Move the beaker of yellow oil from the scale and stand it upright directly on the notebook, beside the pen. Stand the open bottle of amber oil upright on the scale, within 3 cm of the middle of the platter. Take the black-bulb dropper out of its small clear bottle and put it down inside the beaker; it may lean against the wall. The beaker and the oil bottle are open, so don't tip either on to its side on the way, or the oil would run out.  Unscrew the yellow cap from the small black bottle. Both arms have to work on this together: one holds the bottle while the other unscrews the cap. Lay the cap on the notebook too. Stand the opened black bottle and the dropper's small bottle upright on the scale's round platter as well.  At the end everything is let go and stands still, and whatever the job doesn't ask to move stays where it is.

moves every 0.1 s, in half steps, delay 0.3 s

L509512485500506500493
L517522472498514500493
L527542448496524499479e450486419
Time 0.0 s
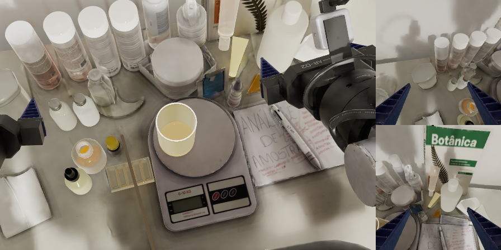C571 R541663336474557578595500531104e569660234 L431666318497558581600501503104e438661209

L533552432498530502483e438474393
L540568417496534501473
L546568414494538499481
L540566417494534501474
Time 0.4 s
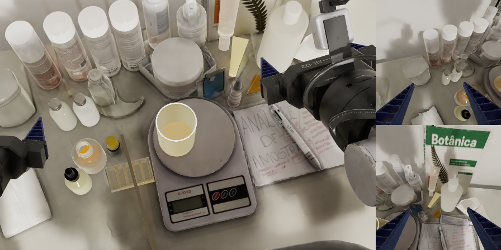C571 R541663336474557578595500531104e569660234 L436671310508558581599501489086e433659199

L537564423494532501482
L530550440496526499483
L520538455496518499491
L510520477498508500500
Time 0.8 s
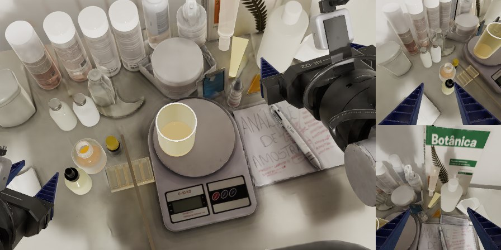C571 R541663336474557578595500531104e569660234 L445684294529560574593501463051e426652180

L501508492
hold
hold
hold
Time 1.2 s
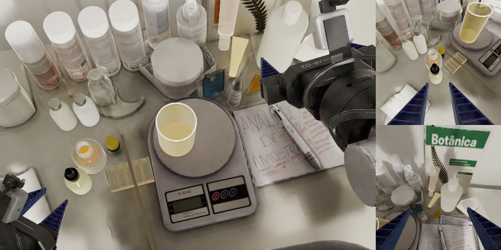C571 R541663336474557578595500531104e569660234 L449690287537561570588500453039e424648173

hold
L504504515
L505506529
L513514547
L519526556
L521526546
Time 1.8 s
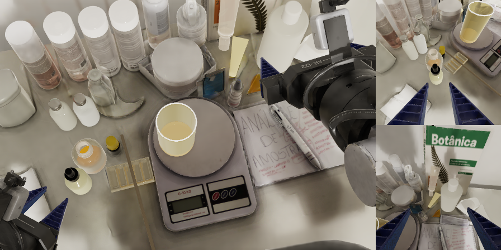C571 R541663336474557578595500531104e569660234 L449691288537562570588500453039e424649175

L517524531
L510512516
L505502507
hold
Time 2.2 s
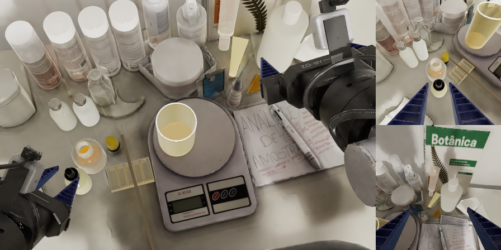C571 R541663336474557578595500531104e569660234 L452696297537561570588500453039e425653184

hold
hold
L502500500500500500462
L502500500500500500462
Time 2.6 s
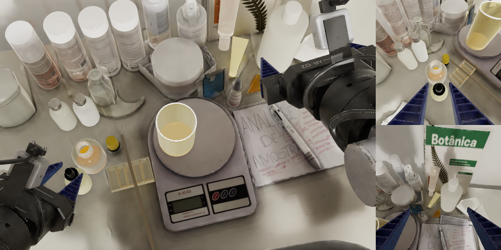C571 R541663336474557578595500531104e569660234 L453697299537561570588500453039e426654186

L500500500500500500477
L500500500500500500490
L500500500500500500490
L500500500500500500490
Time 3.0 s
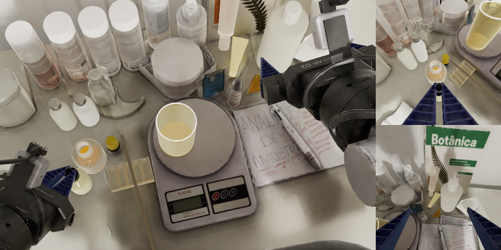C571 R541663336474557578595500531104e569660234 L453697299537561570588500453011e426654186

L500482500
L500464500
L495450503
L495446503
L495444503
L496444501
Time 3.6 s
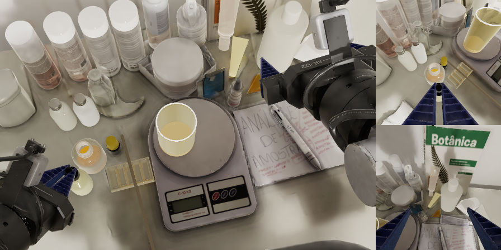C571 R541663336474557578595500531104e569660234 L454692298538562569588499453011e425654186

L496450501
L498454502
L498472502
L498488502
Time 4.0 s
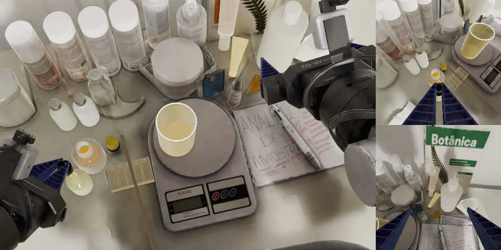C571 R541663336474557578595500531104e569660234 L453682298538562569588499453011e423654189

L496498501
L496498501
hold
hold
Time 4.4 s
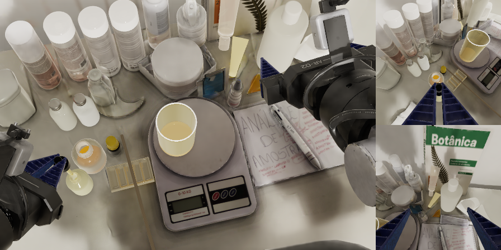C571 R541663336474557578595500531104e569660234 L453677299537561569588500453011e421653190

hold
L513486506500502500490
L530472513500506500490
L561446524502512500490
L578430531500514500490
L599428538502516500490
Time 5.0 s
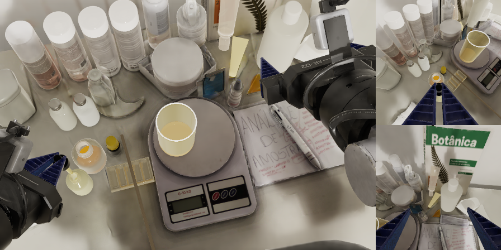C571 R541663336474557578595500531104e569660234 L455676299538562569588500452011e421654194

L610436544504516501490
L620458546502514500490
L622478546500512500490
L607500538498510500490
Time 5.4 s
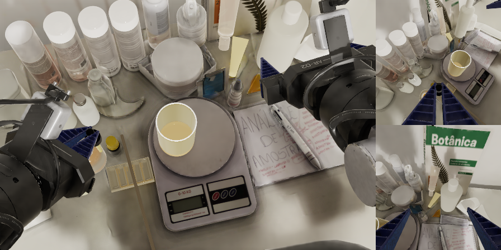C571 R541663336474557578595500531104e569660234 L471663306543562565583500445011e422655213

L586512530498506502490
L552542519493504505490e507488534
L529566511489504508490e488486522
L509584508486500514490
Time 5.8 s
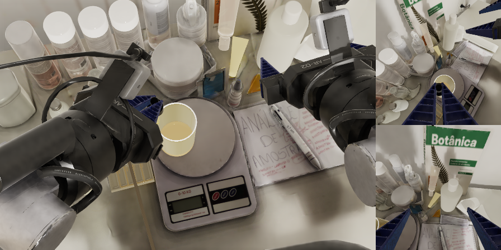C571 R541663336474557578595500531104e569660234 L492660315547562562580500440011e431654231

L509584506484500512490
L510582504484502510490
L507578505486502510490e499492516
L508558501493500507490e492492513
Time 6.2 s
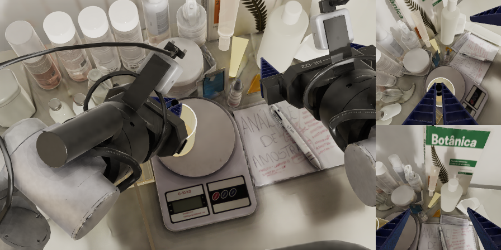C571 R541663336474557578595500531104e569660234 L498673318544570556579500439011e433653236

L502538500
L502518498
L498508498
hold
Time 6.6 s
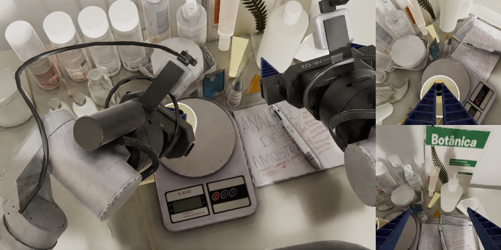C571 R541663336474557578595500531104e569660234 L499686319540576551579500439011e433652238

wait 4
L502502498500500500514
L502500498500500500510
Re540492504 L495480493500500500507
Re552490506 L490462486e478486511
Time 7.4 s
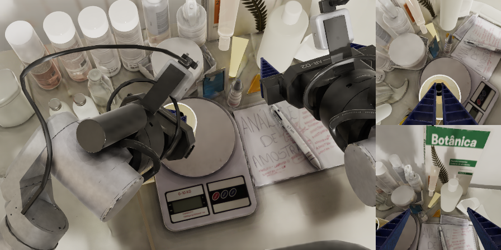C571 R541663336474557578595500531104e569660234 L499688319540576551579500439012e433652237

R480512485498494498500 L474450484e469486503
R460520471496490497500 L465450476504496501500
R435532451492482497500e536492492 L435484473507486497509
R415542437488478496500e542490493 L412520469509480493509
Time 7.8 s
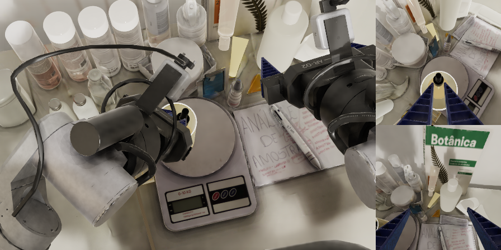C571 R540664336474558578595500532104e574659235 L497684316540577550579500439021e430651237

R406550428489474494500 L391542460509474493514
R403552423487474494500 L385546457511472494510
R405554424487476494500 L383546457511472494513
R407552424487476494500e514496512 L385546457509472493509
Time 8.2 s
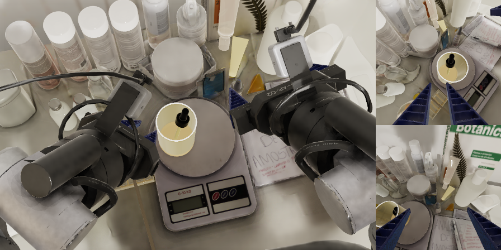C571 R526670326466562571590499544104e576659232 L482683311536573559585501447031e421652224

R429544438488480496500e525492522 L410536465507478495509
R453536456493484495500 L433526475505486497505
R478524476494494497500 L465512488502492498500
R496512489 L485506495e508502487
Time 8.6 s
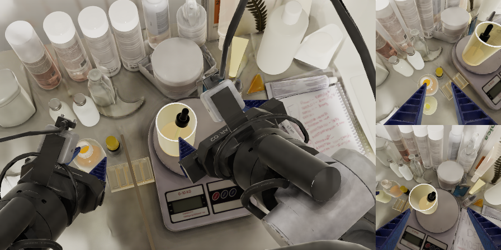C571 R507679312457569559581500559104e573660232 L460691303527566570593500464047e414651198

R507510495
R507510493
R507510493
R507510493
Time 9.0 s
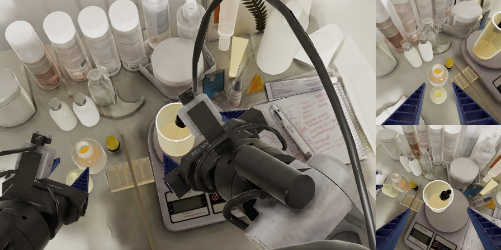C571 R501682308455570555577499563104e573659233 L454694300524565572595500469050e413649190

R503506496
R500504498
hold
hold
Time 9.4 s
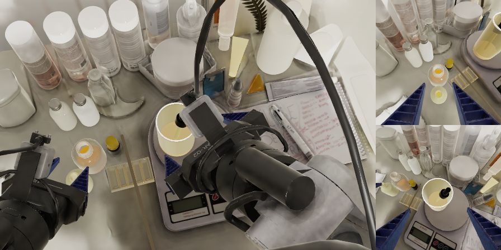C571 R502682308456571555578500563104e574659233 L454694300524564573595500469050e414649190

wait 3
R492512509
R487522518
R480534525500500500492
R473542530500500500492e503494531
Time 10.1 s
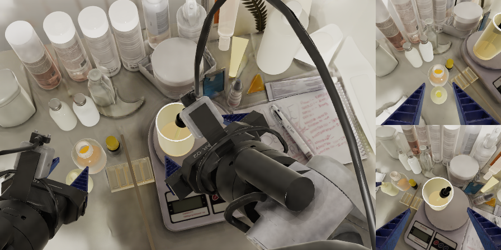C571 R502683308456571555578500563104e574659234 L454694300524564573595499469050e414649190

R472546532500500500490e504492537
R474546534500498498494
R477540529500500498493
R480532523
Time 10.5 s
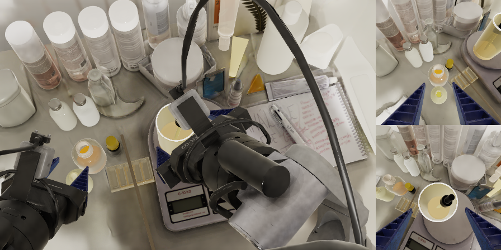C571 R497690313456571555578501562096e573659237 L454694300524564573595499469050e414649190

R488516510e503494519
R497504504e512494516
hold
hold
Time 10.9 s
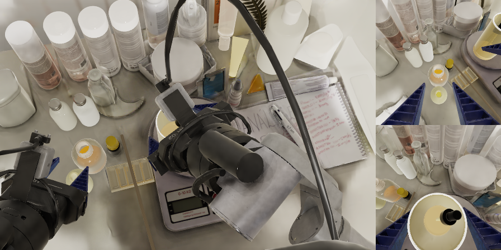C571 R493698319456571555578500562088e571658241 L454694300524564573595499469050e414649190

R498500500500500500462
R498500500500500500462
R500500500500500500476
R500500500500500500484
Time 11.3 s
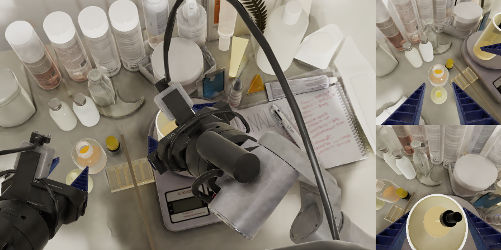C571 R493698319456571555578499563081e572658243 L454694300524564573595499469050e414649190

R500500500500500500484
R500500500500500500484
R500480500
R500460500
R497446504
R497446504e507488532
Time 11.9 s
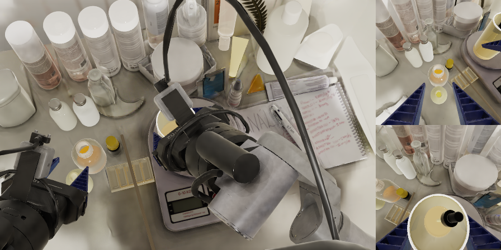C571 R493698319456571555578499563066e572658243 L454694300524564573595499469050e414649190

R497466504e510490524
R499486504
hold
hold
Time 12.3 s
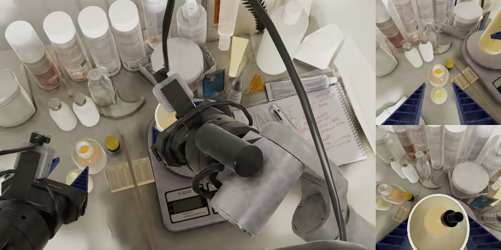C571 R493689319456571555578500562066e573656247 L454694300524564573595499469050e414649190

hold
R517498497
R535498494500504500490
R570500493500508500490
R595498489500510502490
R613498488500514500490
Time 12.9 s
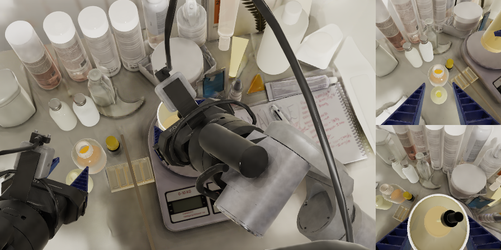C571 R495688319456571555578500562066e576656247 L454694300524564573595499469050e414649190

R618498485502514500490
R618498485502514500490
R616500484500514500490
R589514488500510500490
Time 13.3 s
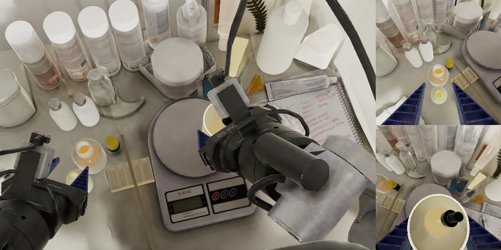C571 R515688316461571558583500556066e589653238 L454694300524564573595499469050e414649190

R566528493500508500490
R535544496
R516554499
R502556498
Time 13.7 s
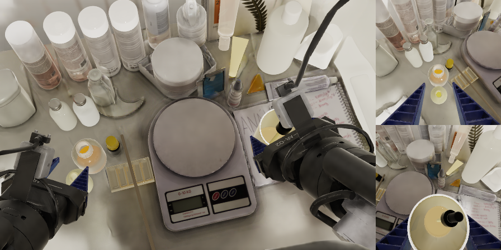C571 R535690313465571562587500549066e602647225 L454694300524564573595499469050e414649190

R501556496
R500542498
R502530498
R500512500
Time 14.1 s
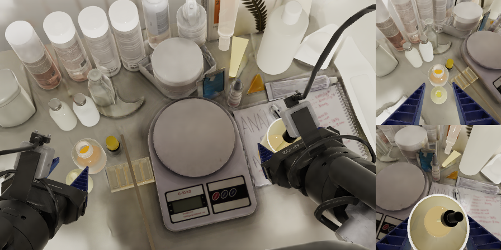C571 R538700313466571562588500548066e602647220 L454694300524564573595499469050e414649190

R500504498
hold
hold
R500500500500500500525 L504510511
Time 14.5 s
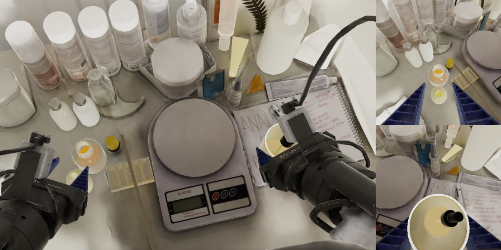C571 R538705313466571562588500548066e601647219 L454694300524564573595499469050e414649190

R500500500500500500525 L507520521
R500484500500500500518 L513532534
R500468500 L514538541
R502440502 L514534537
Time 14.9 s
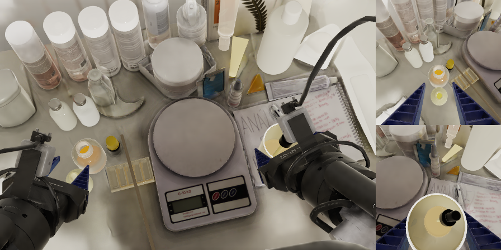C571 R538705313466571562588500548079e601647219 L454695302524564573595499470050e415650191

R502418502 L509528530
R511414508 L506516515
R521420509 L503506505
R527442510
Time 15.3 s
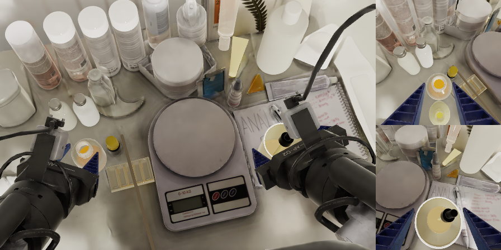C571 R538697312466571561588501548089e603646221 L456701309524564573595499470050e418653197

R523460510
R515484505
R508496503
hold
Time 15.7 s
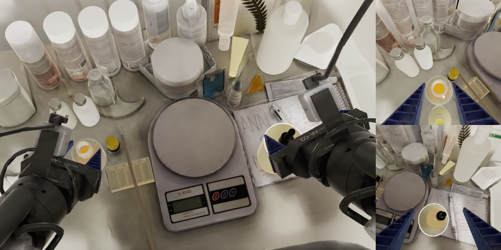C571 R542683314465571562587501548089e608642225 L457703310524564573595499470050e419654199

hold
L500500500502500500460
L500500500500500500460
L500502498498500500474
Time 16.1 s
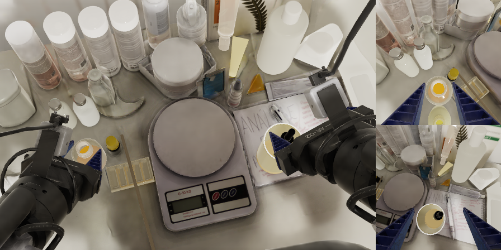C571 R543681314466571562588500548089e609641226 L457703310524564573595499469050e419654199

L500500498500500500485
L498500498500500502485
L498500500500500502485
L500484500
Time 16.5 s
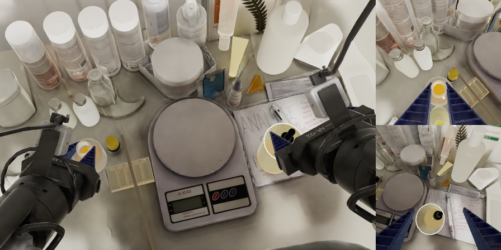C571 R543681314466571562588500548089e609641226 L457703311524564573595500469026e419654199

L500470500
L499444504
L497428508
L497432508
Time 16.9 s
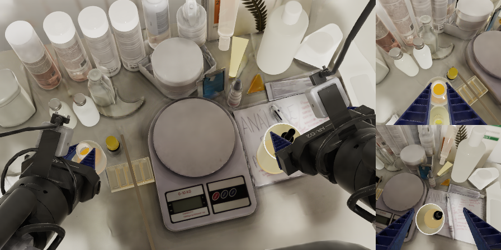C571 R543681314466571562588500548089e609641226 L457702310523565572595500469026e418654199

L497446506
L497470506
L497486506
L497494504
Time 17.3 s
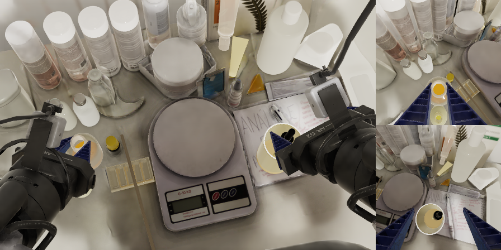C571 R543681314466571562588500548089e609641226 L457691310524565572595500469026e416653201

L497494504
L497494504
L497494504
L497494504
L498496502
hold
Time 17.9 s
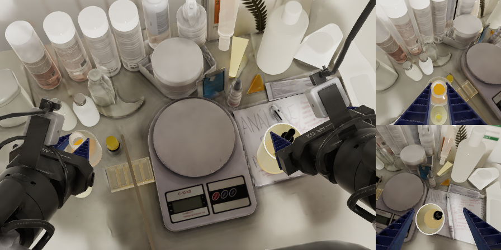C571 R543681314466571562588500548089e609641226 L457688310524565572595500469026e416652202

hold
hold
L518496503500502500490
L533492507500504500490
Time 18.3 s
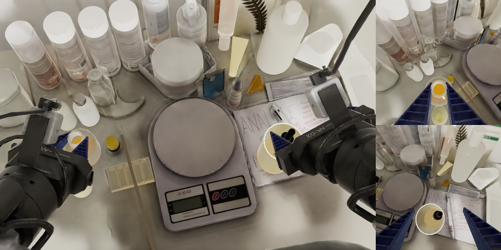C571 R543681314466571562588500548089e609641226 L457688310523565573595500469026e416652202

L573486514500508498490
L596482520500510498490
L616490523500512498490
L619502526500512500490
L626510523498514498490
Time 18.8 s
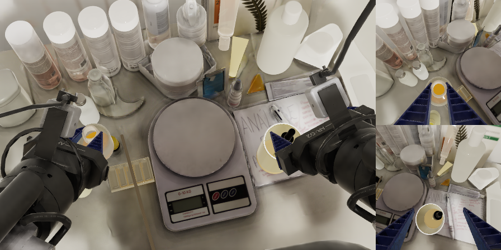C571 R543681314466571562588500548089e609641226 L466686313525565572594501466026e420655208

L624512522498514498490
L612516520498512500490
L602516519500510500490
L567524513500508500490e509488544
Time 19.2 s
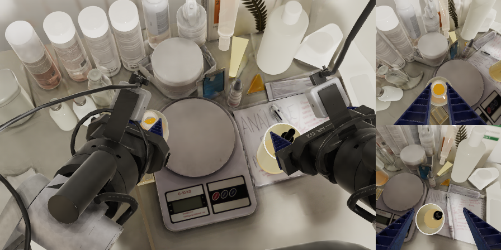C571 R543681314466571562588500548089e609641226 L490686318532564570591500459026e432658219

L540532504e484486534
L512532502
L509526497
L500516498
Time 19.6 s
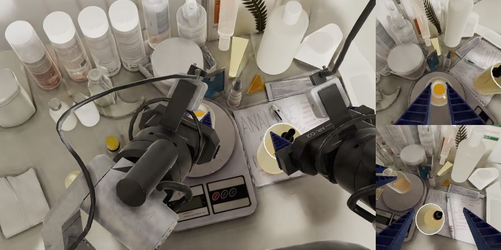C571 R543681314466571562588500548089e609641226 L507689322536564568589499454026e440658228

L501508496e489496508
L503502496e490494509
L504502499
L505502497
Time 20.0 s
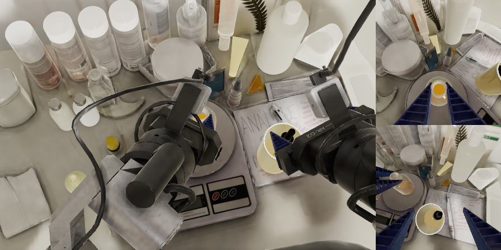C571 R543681314466571562588500548089e609641226 L507693322536564568588500453026e439657229

L505502497
L502502498
L502500498
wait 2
L500500498500500500523
L500500500500500500523
L495482491500500500517
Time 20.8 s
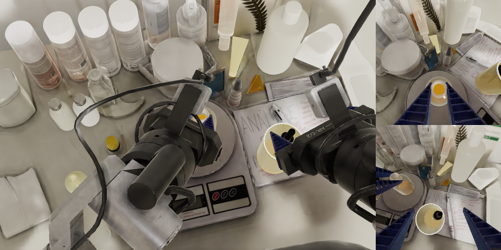C571 R543681314466571562588500548089e609641226 L508693322536564568588500453026e438657230

L489466482e472490512
L472456471e457488501
L461454465502498502500
L432482455500494500500
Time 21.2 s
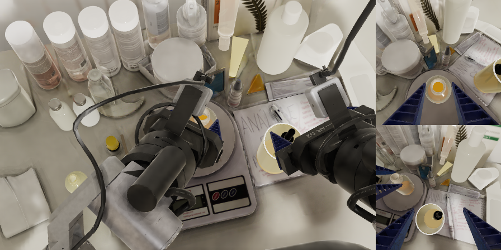C571 R543681314466571562588500548089e609641226 L507691320536564567588499453048e436656230

L404508452500492500500
L385526445500488500500
L384524443502488498500
L380528438500488500496
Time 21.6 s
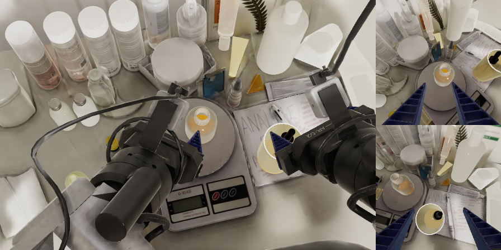C571 R543681314466571562588500548089e609641226 L497686312534565568589500455048e426654224

L380528440500490502500
L384526443500490502500
L386526443498488500500e457436402
L410520455500492500500e474448425
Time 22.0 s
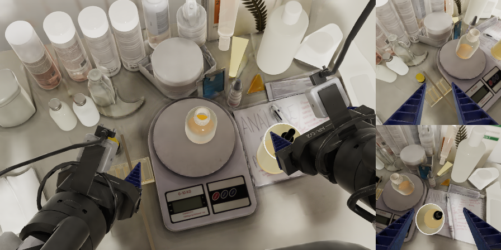C571 R543681314466571562588500548089e609641226 L473691300529564571593500462046e410648203

L431516466500494502500
L462508484
L485504495
L496500501
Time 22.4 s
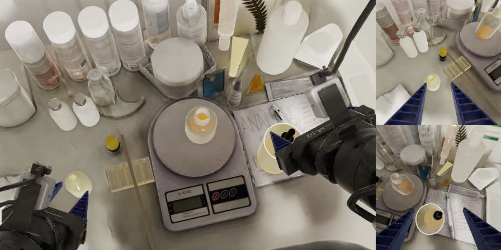C571 R543681314466571562588500548089e609641226 L453696290525564573595499468045e402637186

L496500501
hold
hold
L500510510
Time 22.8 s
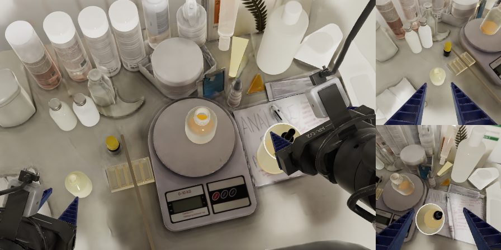C571 R543681314466571562588500548089e609641226 L450697288524564573595500469045e400635184

L505520519
L513530531
L514536539
L513532534
L512526528
L508514513
